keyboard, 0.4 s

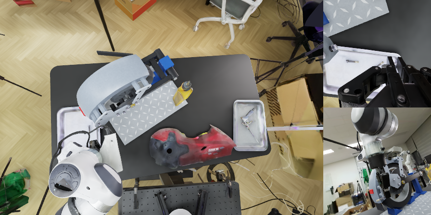R -177 722 -84, -3 100 6, 21 6 -98, 13. Camera 904, 13 98 17, 99 -13 0

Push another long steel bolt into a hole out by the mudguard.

> d48 r18 w22 i1 e16 x13
